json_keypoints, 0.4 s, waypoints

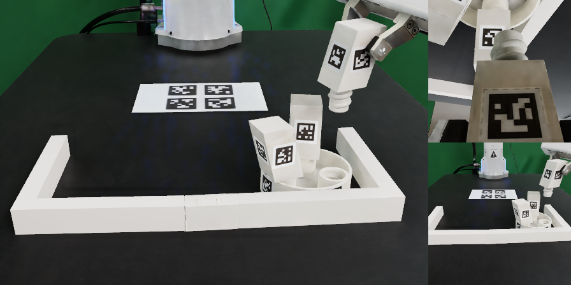R 611 120 173, 18 -64 -75, 95 31 -4, 34. Camera 1094 -73 305, -89 8 -44, 10 100 -1
{"arm": {"points": [589.4, 196.5, 262.8, 585.4, 111.4, 174.0, 637.0, 128.4, 172.0]}}

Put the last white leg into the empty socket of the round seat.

{"arm": {"points": [595.4, 199.3, 203.3, 610.4, 117.5, 116.2, 629.5, 123.6, 116.1]}}
